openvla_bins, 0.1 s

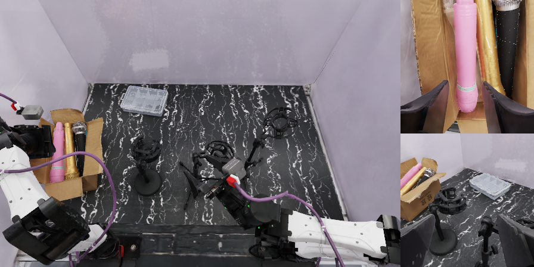R -3 87 629, -63 -74 24, 76 -51 40, 77. L -515 51 767, -15 -13 98, 99 -2 15, 42. Camera 899, 1 -53 -85

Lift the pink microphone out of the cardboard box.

126 130 133 128 133 132 230 128 128 128 128 128 128 125
